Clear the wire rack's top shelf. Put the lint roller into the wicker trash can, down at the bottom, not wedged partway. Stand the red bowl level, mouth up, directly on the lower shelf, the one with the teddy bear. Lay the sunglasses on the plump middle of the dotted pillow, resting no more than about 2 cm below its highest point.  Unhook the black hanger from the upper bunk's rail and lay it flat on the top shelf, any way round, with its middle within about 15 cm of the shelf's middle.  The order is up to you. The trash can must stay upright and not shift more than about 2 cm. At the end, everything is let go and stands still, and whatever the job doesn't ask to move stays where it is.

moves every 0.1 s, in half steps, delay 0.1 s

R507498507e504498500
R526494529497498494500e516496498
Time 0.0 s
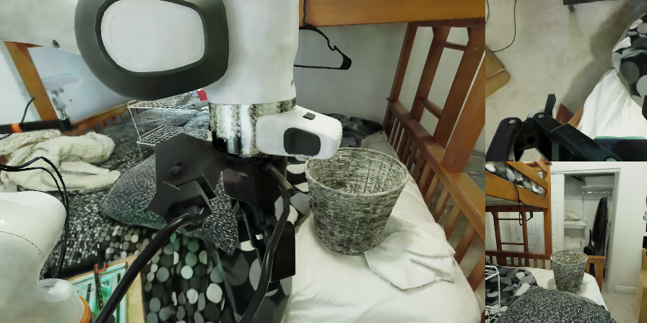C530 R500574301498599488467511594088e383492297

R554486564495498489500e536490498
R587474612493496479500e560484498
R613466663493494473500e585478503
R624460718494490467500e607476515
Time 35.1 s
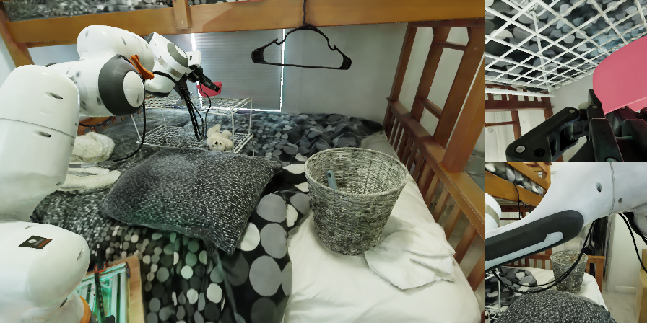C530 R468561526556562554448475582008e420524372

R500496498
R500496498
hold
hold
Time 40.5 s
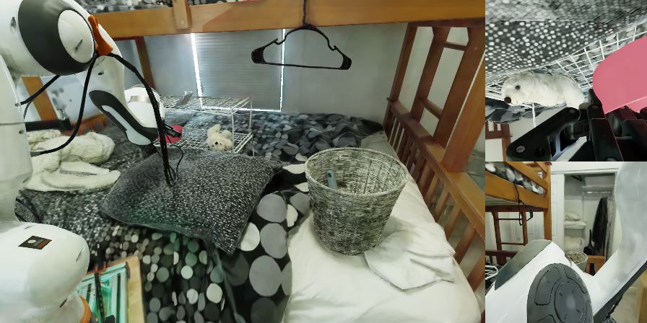C530 R426598489538563568425478563008e414501349

R490534600
R491536604
R490534614
R492532598
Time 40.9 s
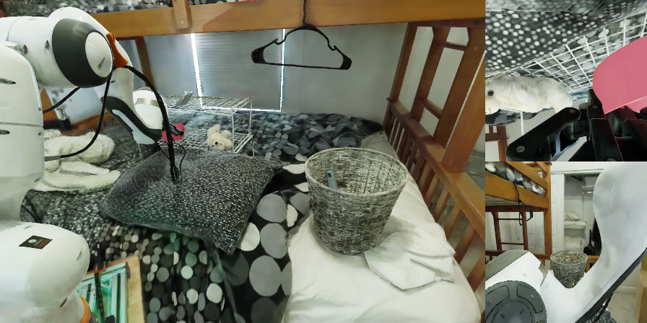C530 R425601500537563568426476563008e415507358

R492538596
R493544590
R495544585
R494540579
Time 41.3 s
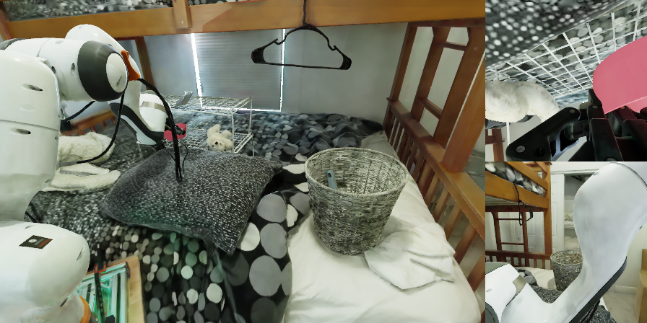C530 R424605511537563568426476563008e416515366

R494542565
R494540551
R495538539
R496534533
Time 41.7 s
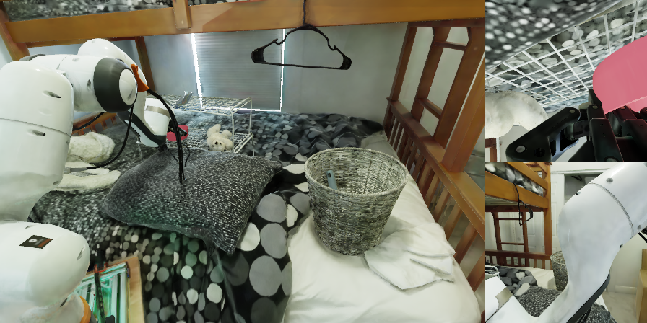C530 R424610517537563568426476563008e416522371

R496528529
R497526525
R497526521
R496528519
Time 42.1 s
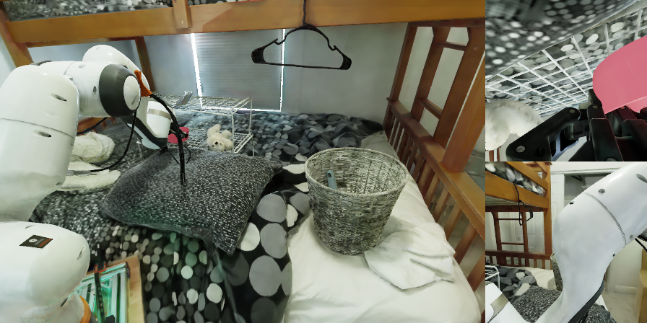C530 R424613519537564568426476563008e417525373

R496524517
R498520516
R498514516
R498512514
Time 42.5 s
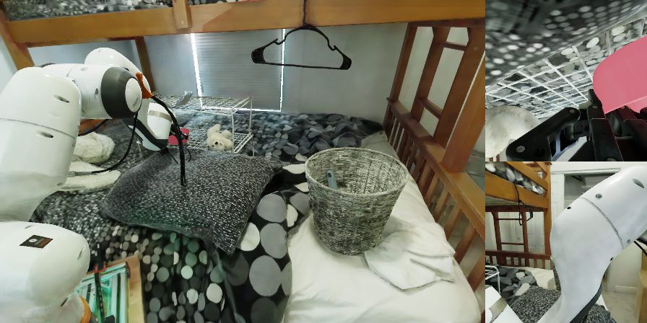C530 R424615519537564568426476563008e417526374

R498512514
R498512514
R498512512
R499512508
